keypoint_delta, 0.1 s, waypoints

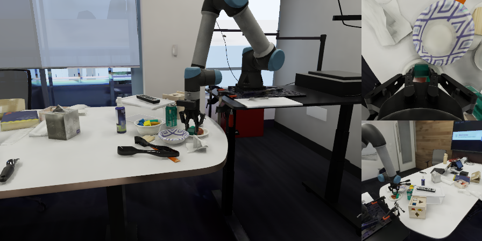R 53 434 1304, 0 100 0, -89 0 46, 38. Camera 478, 0 29 96, 100 1 0

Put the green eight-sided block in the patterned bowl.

R504484500465501517533501482
